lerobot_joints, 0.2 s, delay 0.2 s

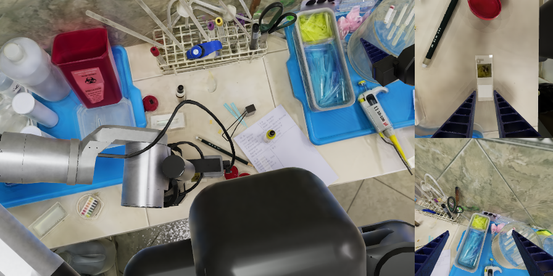R joints 74 -79 -109 -139 -111 49 -75, 344 -323 316, 81 20 -56, 27 -96 4, 103. L joints 83 161 90 -139 81 64 81, 209 72 15, -2 -18 -98, -99 11 0, 30. Camera 123 28 950, 17 -4 -98, -21 -98 0
{"right_j1.pos": 73.6, "right_j2.pos": -78.5, "right_j3.pos": -109.3, "right_j4.pos": -138.8, "right_j5.pos": -111.5, "right_j6.pos": 48.9, "right_j7.pos": -75.3, "right_grip.pos": 100, "left_j1.pos": 82.8, "left_j2.pos": 160.6, "left_j3.pos": 90.3, "left_j4.pos": -139.2, "left_j5.pos": 81.4, "left_j6.pos": 63.6, "left_j7.pos": 81.2, "left_grip.pos": 29}

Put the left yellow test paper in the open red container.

{"right_j1.pos": 73.6, "right_j2.pos": -79.2, "right_j3.pos": -109.2, "right_j4.pos": -139.7, "right_j5.pos": -111.9, "right_j6.pos": 49.5, "right_j7.pos": -76.2, "right_grip.pos": 61, "left_j1.pos": 81.6, "left_j2.pos": 159.5, "left_j3.pos": 91.5, "left_j4.pos": -139.7, "left_j5.pos": 84.1, "left_j6.pos": 64.1, "left_j7.pos": 82.0, "left_grip.pos": 30}
